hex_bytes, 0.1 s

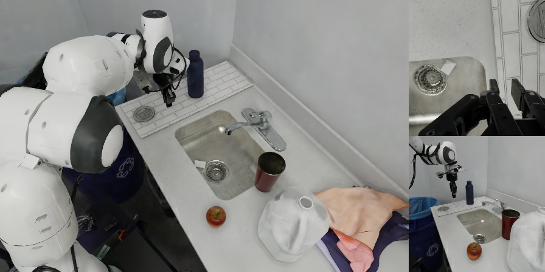R -137 726 718, 0 100 0, -44 0 90, 22. Camera 874, 0 79 61, 100 0 0

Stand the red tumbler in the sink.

7706E0787800800800BBB
